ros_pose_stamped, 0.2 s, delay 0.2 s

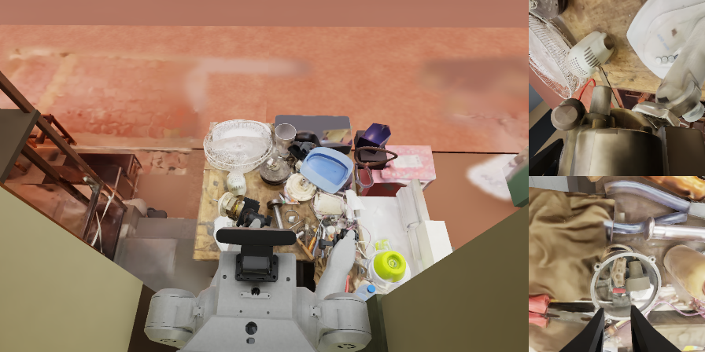R 382 -344 116, 1 7 -100, 100 -5 1, 20. L 481 85 344, 55 25 -80, -83 30 -47, 80. Camera -106 -38 1623, 51 3 -86, 2 -100 -2
right_pose: {position: {x: 0.3821, y: -0.3437, z: 0.1156}, orientation: {x: -0.722, y: -0.691, z: -0.028, w: 0.019}}
right_gripper: {position: 0.0204}
left_pose: {position: {x: 0.4807, y: 0.0854, z: 0.3435}, orientation: {x: -0.585, y: 0.746, z: -0.074, w: 0.309}}
left_gripper: {position: 0.0802}

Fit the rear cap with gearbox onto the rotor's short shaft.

right_gripper: {position: 0.0201}
left_pose: {position: {x: 0.4880, y: 0.0994, z: 0.3420}, orientation: {x: -0.587, y: 0.742, z: -0.071, w: 0.317}}
left_gripper: {position: 0.0387}
